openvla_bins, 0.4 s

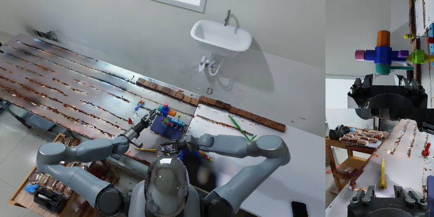R -2 251 1250, -85 20 49, 9 -85 51, 40. L -45 22 1237, 64 -64 43, 1 57 82, 49. Camera 1229, 2 -56 -83

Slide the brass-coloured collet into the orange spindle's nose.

123 132 131 121 129 130 99 128 128 128 128 128 128 123
